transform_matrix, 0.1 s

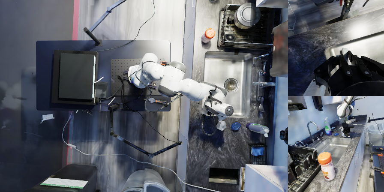R 471 -262 206, -19 8 -98, 36 93 1, 24. Camera 47 -187 2157, -4 1 -100, 100 -3 -4
matrix: -0.913 0.360 -0.189 0.471 0.351 0.933 0.080 -0.262 0.205 0.007 -0.979 0.206; gripper: 0.024

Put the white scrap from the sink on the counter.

matrix: -0.893 0.409 -0.188 0.435 0.400 0.912 0.084 -0.342 0.206 0.000 -0.979 0.209; gripper: 0.000
